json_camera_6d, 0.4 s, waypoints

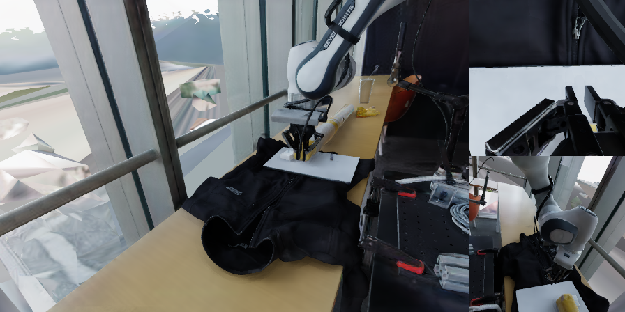R 227 1 774, 10 91 41, -83 -16 54, 16. Camera 418, -9 -91 -41
{"arm": {"position": [0.227, 0.001, 0.774], "rotation": [-0.556, 0.393, -0.732, -0.826, -0.159, 0.541], "gripper": 0.016}}

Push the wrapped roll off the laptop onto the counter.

{"arm": {"position": [0.216, 0.010, 0.796], "rotation": [-0.574, 0.384, -0.723, -0.814, -0.174, 0.554], "gripper": 0.016}}
